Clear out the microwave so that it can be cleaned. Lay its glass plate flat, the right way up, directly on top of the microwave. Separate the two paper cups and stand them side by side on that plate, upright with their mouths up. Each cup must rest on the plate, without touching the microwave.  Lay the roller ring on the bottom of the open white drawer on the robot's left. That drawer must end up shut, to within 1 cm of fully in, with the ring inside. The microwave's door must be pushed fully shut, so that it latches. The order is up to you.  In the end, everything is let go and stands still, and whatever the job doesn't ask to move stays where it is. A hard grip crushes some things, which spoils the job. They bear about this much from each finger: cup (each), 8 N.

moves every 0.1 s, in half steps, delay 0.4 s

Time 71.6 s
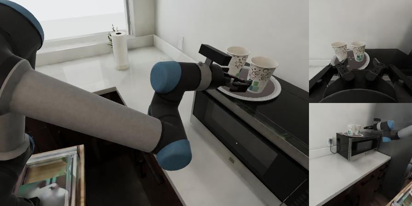C537 R564575378586526544545500411085

hold
hold
hold
hold
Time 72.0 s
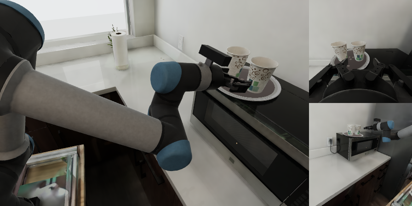C537 R565575378586526544545500411085

hold
hold
hold
hold
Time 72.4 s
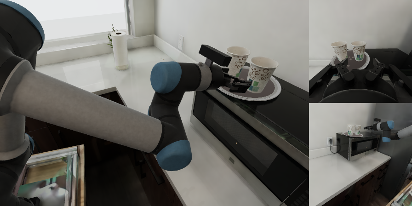C537 R564575378586526544545500411085

hold
hold
